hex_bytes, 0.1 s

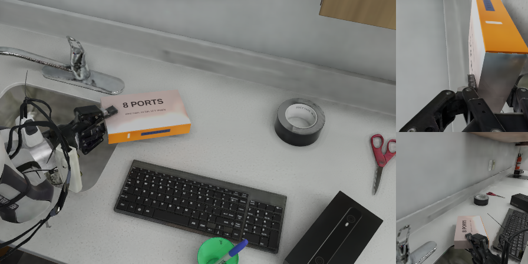R -208 735 588, 72 18 67, -14 98 -12, 34. Camera 808, 0 80 59, 100 0 0

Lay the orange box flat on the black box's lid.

800800800800800800FFD
